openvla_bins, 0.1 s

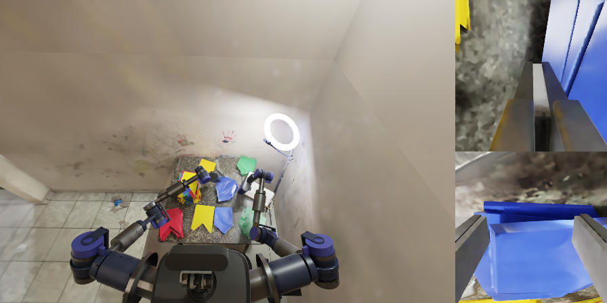R 95 285 1406, -31 49 82, -43 70 -57, 51. L -103 233 1436, 24 39 89, 95 7 -29, 0. Camera 1356, 2 -63 -78

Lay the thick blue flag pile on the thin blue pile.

125 130 128 128 130 131 143 129 128 131 129 130 129 0
